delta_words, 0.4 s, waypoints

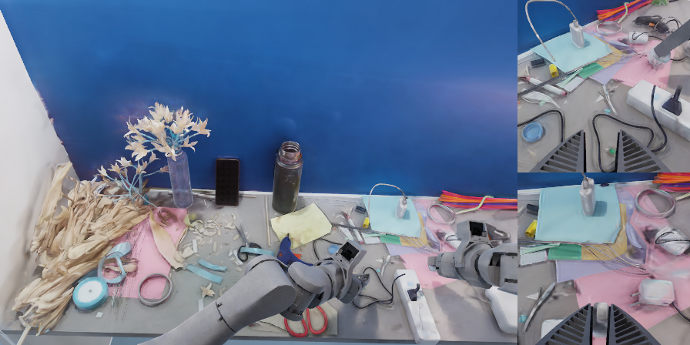R 498 778 534, 8 81 58, 99 0 -14, 15. L 284 773 497, 58 63 52, 66 1 -75, 32. Camera 876, 2 66 75, 100 -3 0

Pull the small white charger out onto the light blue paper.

R right 9 down 13 away 151 tipaway 1 cw 6 tipright 1 close 15 L left 165 up 7 near 14 tipnear 1 ccw 11 tipleft 1 open 1
